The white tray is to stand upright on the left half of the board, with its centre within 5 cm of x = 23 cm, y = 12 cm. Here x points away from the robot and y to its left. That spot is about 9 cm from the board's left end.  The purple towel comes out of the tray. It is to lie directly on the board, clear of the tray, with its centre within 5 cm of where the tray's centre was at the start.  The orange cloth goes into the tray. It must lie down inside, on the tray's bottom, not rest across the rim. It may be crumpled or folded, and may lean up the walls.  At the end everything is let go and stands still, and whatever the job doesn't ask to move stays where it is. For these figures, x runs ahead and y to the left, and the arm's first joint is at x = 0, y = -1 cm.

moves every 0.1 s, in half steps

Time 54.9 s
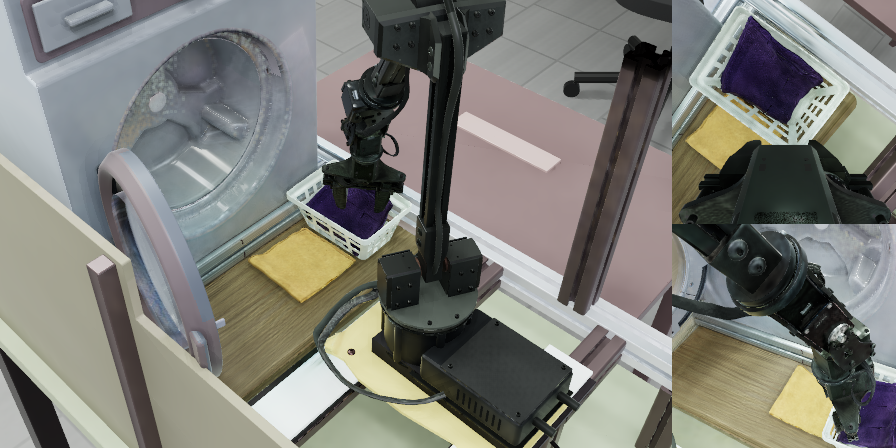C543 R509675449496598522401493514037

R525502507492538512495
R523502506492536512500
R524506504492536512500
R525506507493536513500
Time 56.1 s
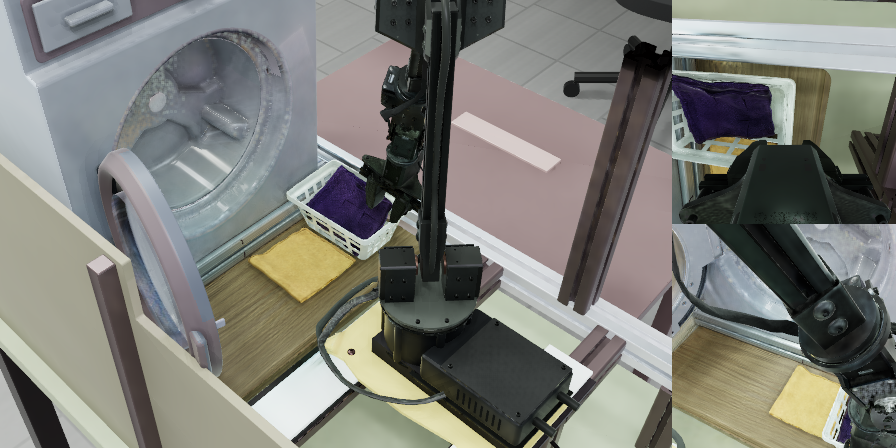C543 R517681450487598512424482563029

R506498502499508502500
R501496503
R501496503
R501496503
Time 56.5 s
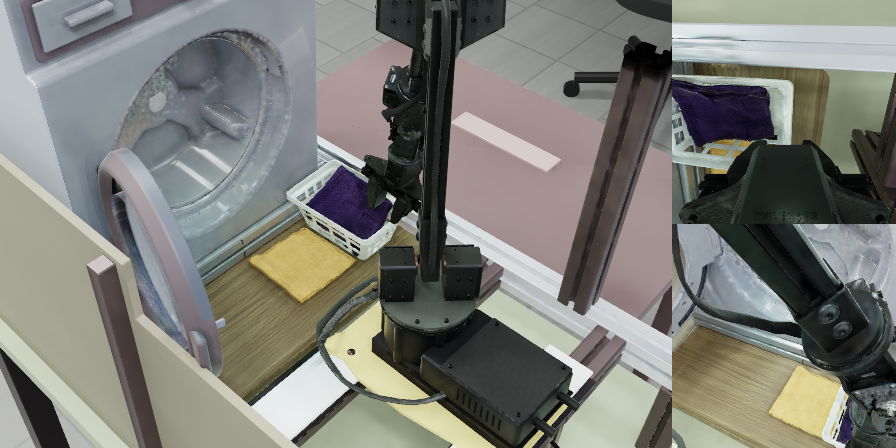C543 R517681451487598512425482564029

R504496501
hold
hold
hold
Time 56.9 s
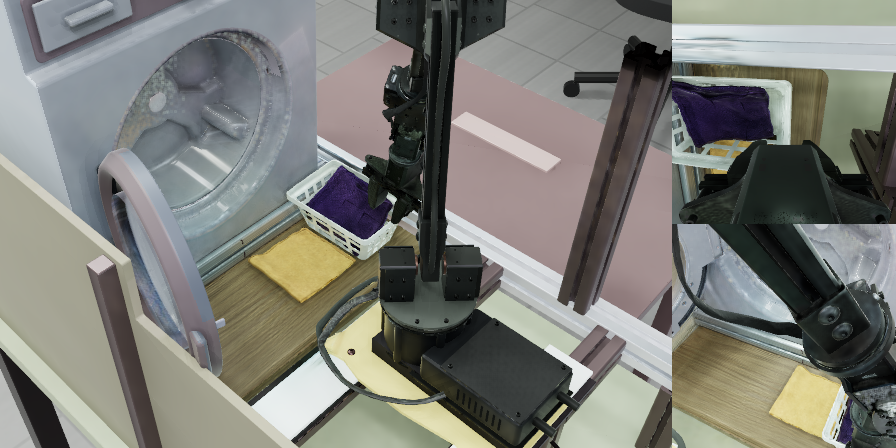C543 R517681450487598512426482565029

R497520503
R494542506
R492552506499500502500
R494548506
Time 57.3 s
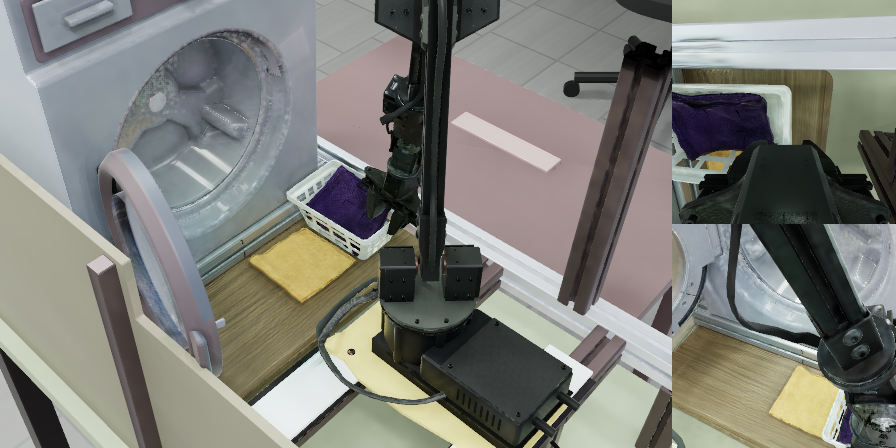C543 R517687451485598511429481568029

R497530503501498498472
R497512501501498498472
R497502501503498499485
R498502499501498498494
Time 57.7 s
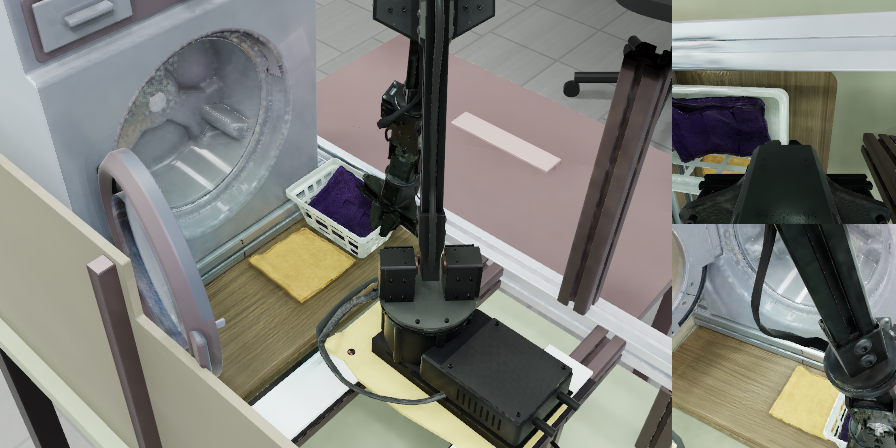C543 R516690452485598511429481568007

R499502502501496498494
R498502499501496498494
R501484498
R503464499
R503450497
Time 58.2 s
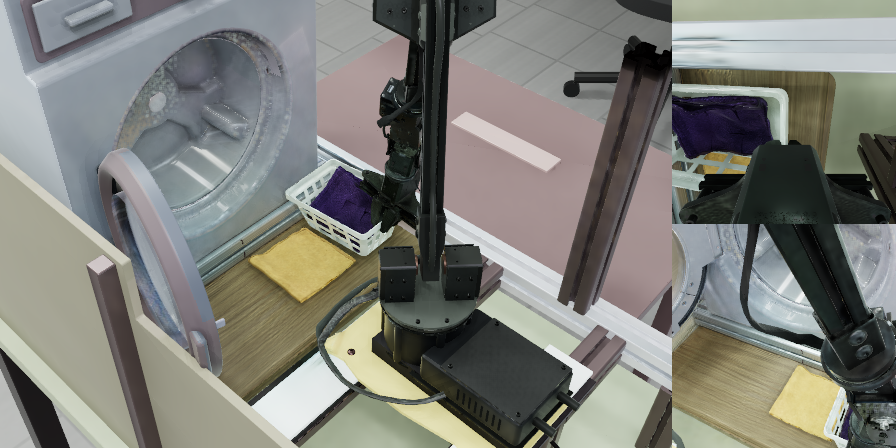C543 R516688452486598511427482567007

R506440496
R505462498
R502486501
R503498499
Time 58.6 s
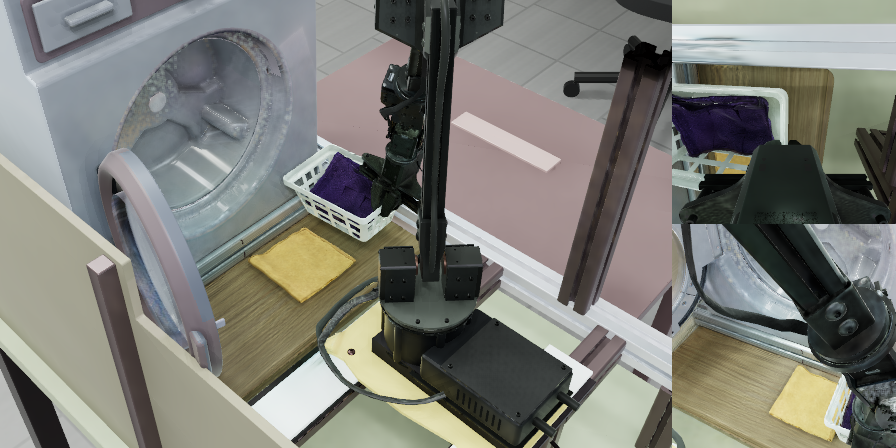C543 R516681452486598512427482565006

R503498499
R503498497
R503498497
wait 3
R484500479
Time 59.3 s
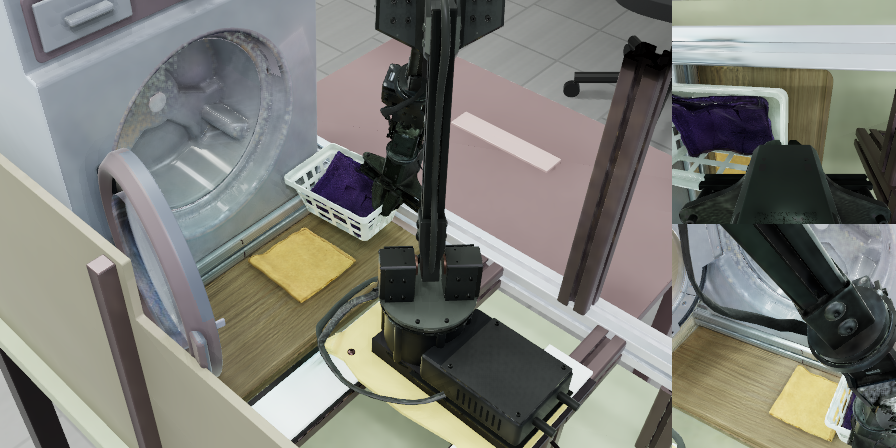C543 R517681452486598512427482566006

R466498458
R454500445
R450500444
R450500442502494501494
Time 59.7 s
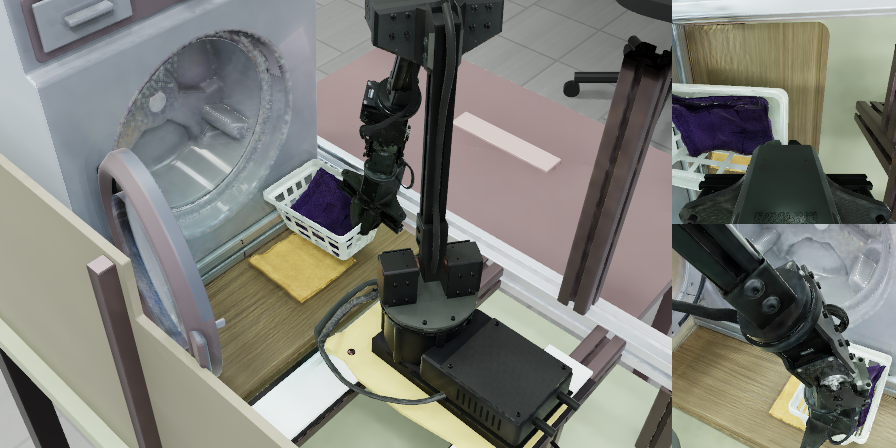C543 R508680441486598510429483568006

R470500466502492501494
R468500465500494500494
R459500454
R451500440503492499494
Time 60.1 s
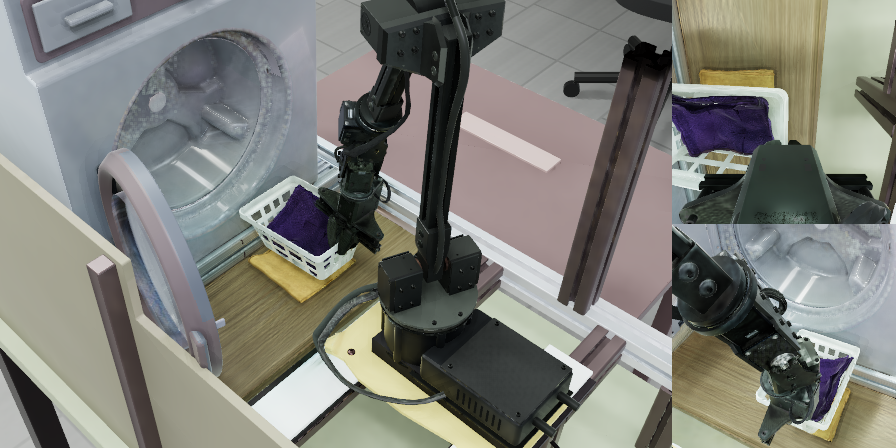C543 R502680433486599510429483568006

R467500461503492499494
R465500462502490501494
R457500453
R451500440502490501494
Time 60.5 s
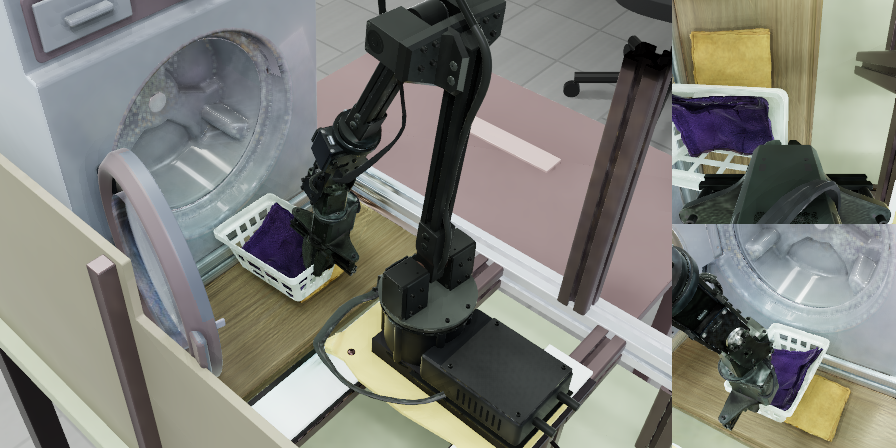C543 R494680423487599510428484568006

R465500460502490501494
R463504459502490501494
R456506451
R449508440500490500494
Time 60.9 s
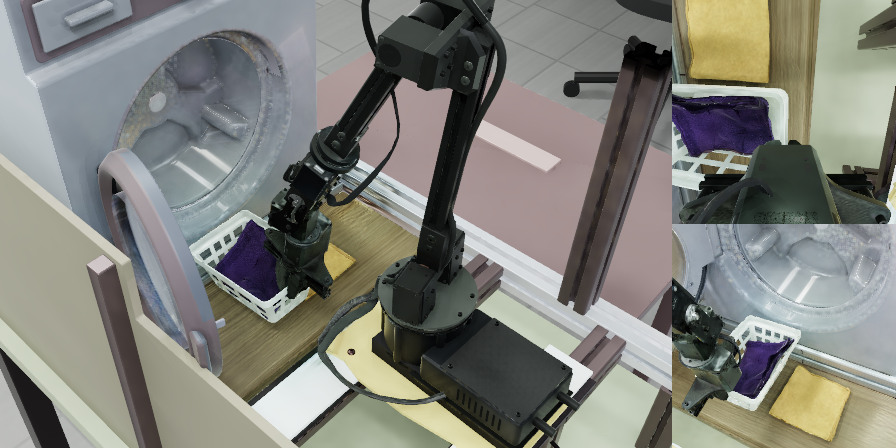C543 R487680414487599512428483567006

R463504459499488502494
R464512464500490500494
R456516463
R457518459501492503494
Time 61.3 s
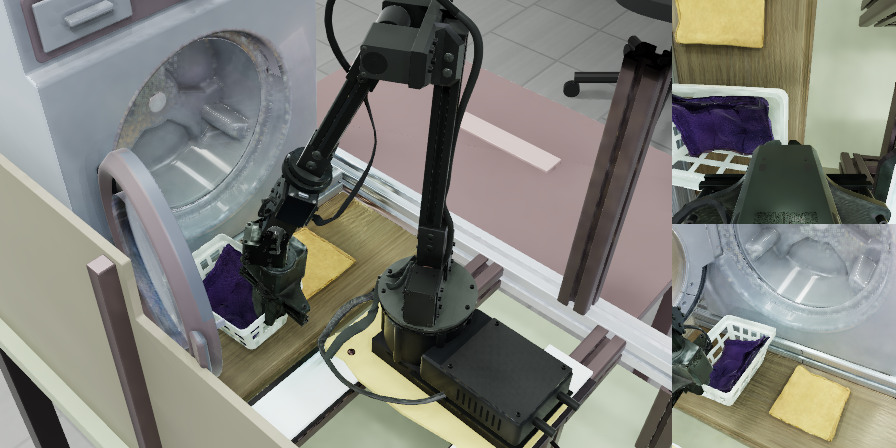C543 R482682408488599512427483566006

R465516466499494502494
R473512474
R479514482
R483518488
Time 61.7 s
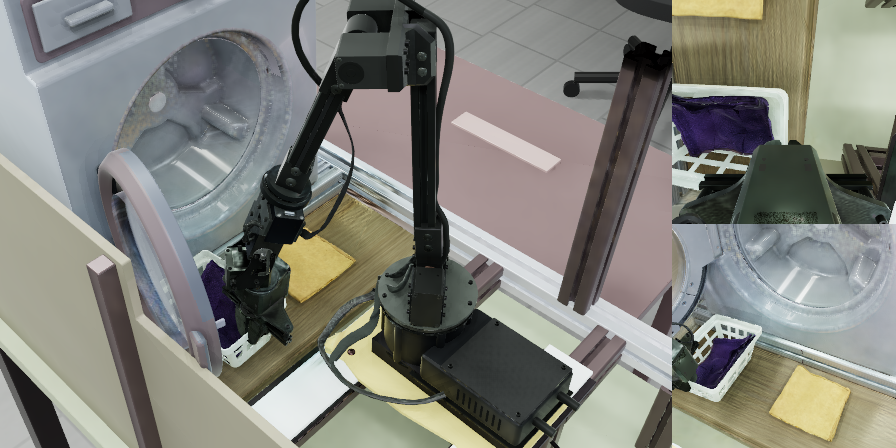C543 R477684403488599512426483565006

R489518490
R489516490
R489514490
R488514492
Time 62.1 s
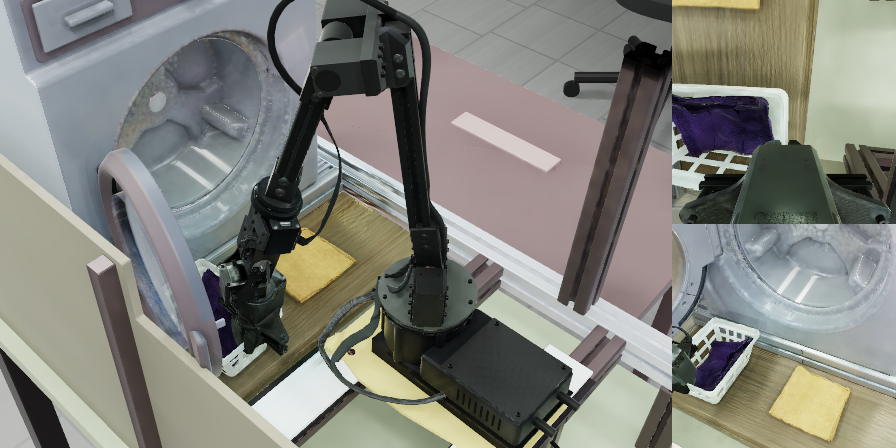C543 R476688402487598512426482565006

R488514492
R494512492
R498508493500496500516
R500506494500496500516
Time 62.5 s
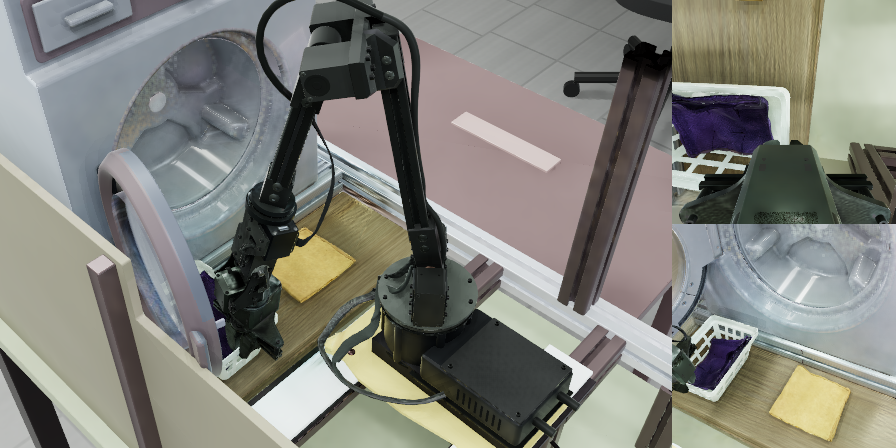C543 R474689402486598513426481565014

R500506494498496499513
R499504496
R499504496
hold
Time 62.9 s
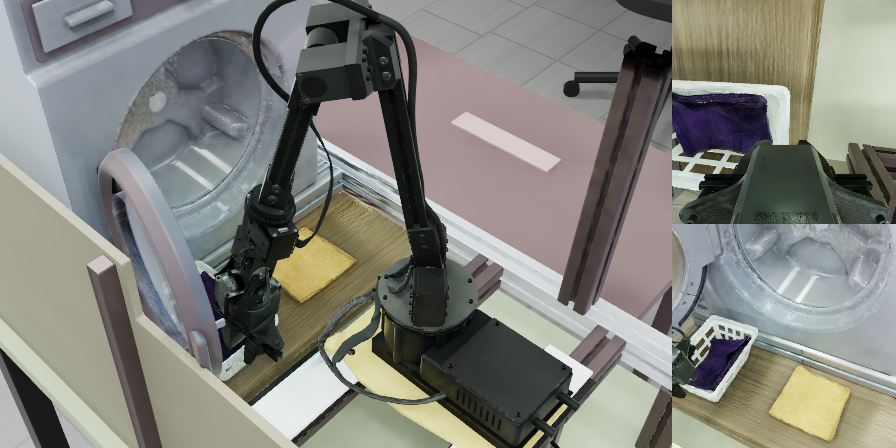C543 R474689401486598512425481564022

hold
hold
hold
hold
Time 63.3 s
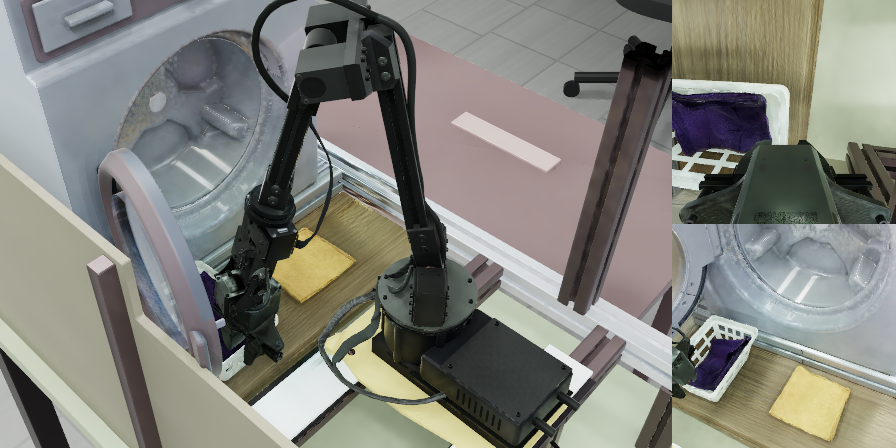C543 R474689401486598512425482564022

hold
R503476497497502497500
R506454494494502492500
R488442511493502491510
R468440529490502492510
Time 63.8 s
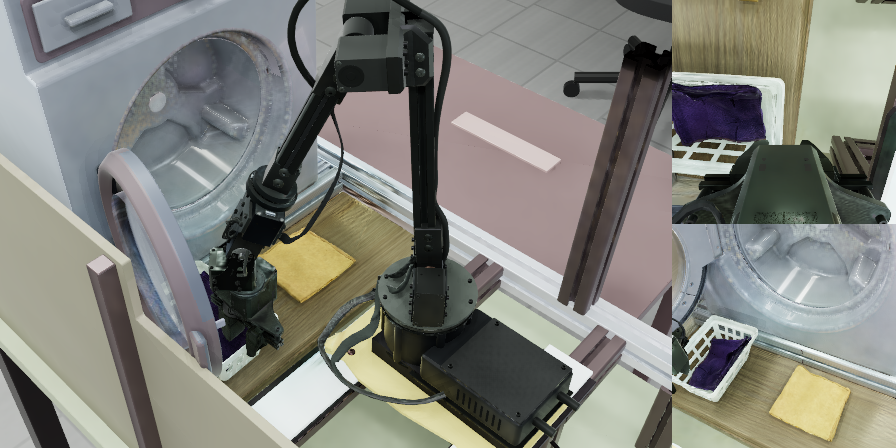C543 R474682400494600506423492563028

R454462545491506495526
R455486548493508495521
R464496540496506494511
R480502527496504492500
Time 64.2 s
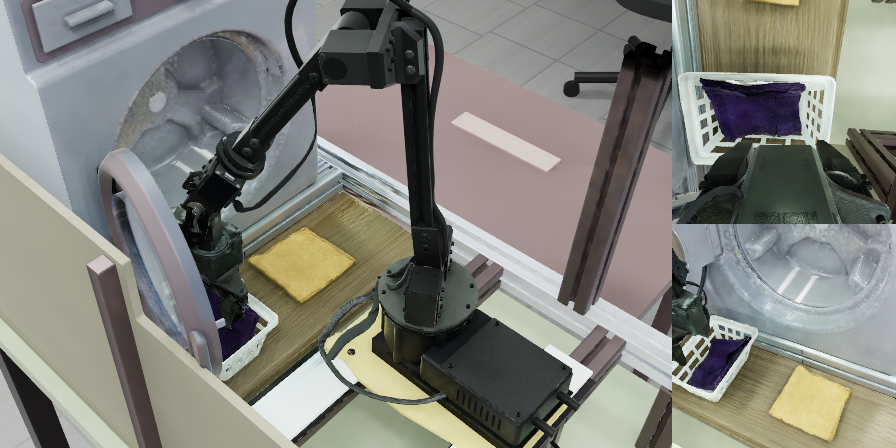C543 R466678407496600503424495565051

R486506521498504495505
R487510519499502497505
R490510518
R491508514
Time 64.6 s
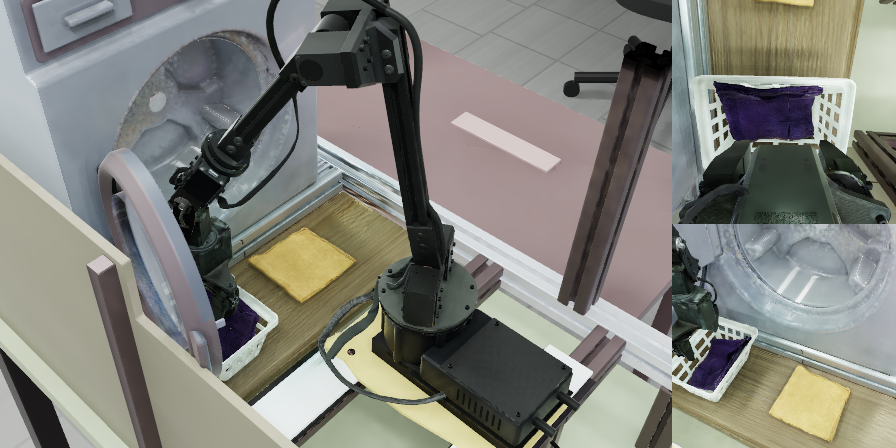C543 R463680411498600502424497565055

R491508514
R491508514
R493508513499504497500
R493508513
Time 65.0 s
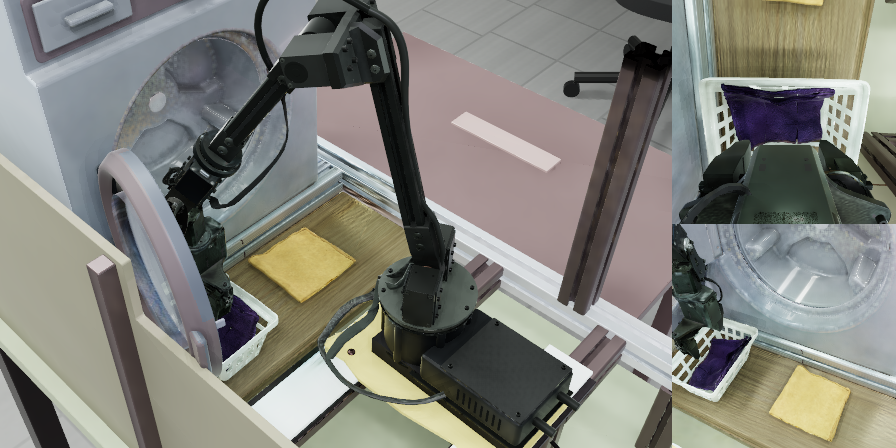C543 R462682413499600501424498565055

R496504511
R498500506
R499498504
R499498504
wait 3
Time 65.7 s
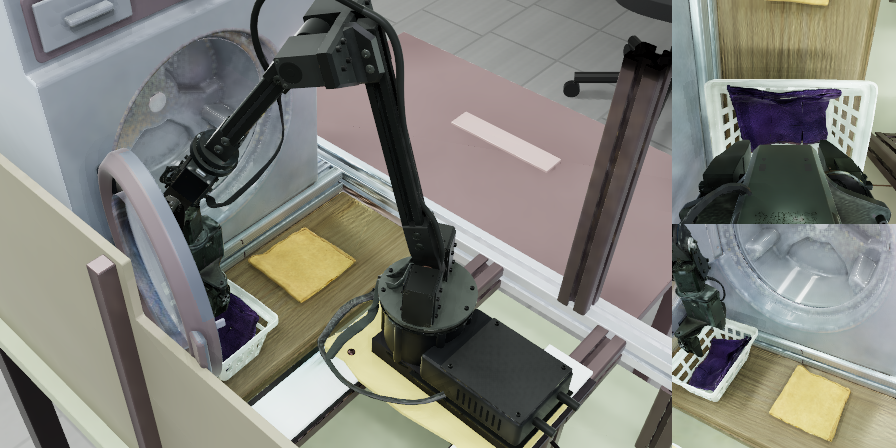C543 R461682413498600501425498566055

hold
hold
R502516501
R503532499
R503546499
